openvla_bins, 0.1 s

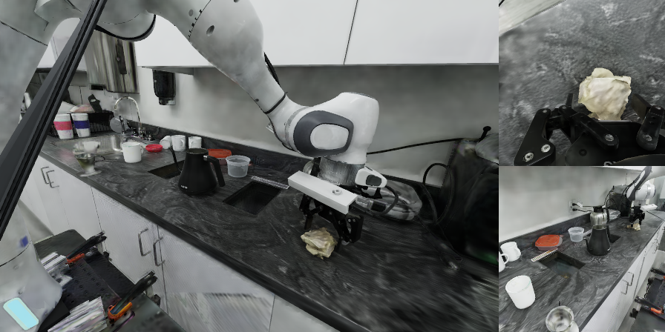R 185 187 486, -9 94 32, -58 -32 75, 88. Camera 362, 7 -94 -34

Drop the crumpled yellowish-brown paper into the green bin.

128 130 129 128 128 129 255
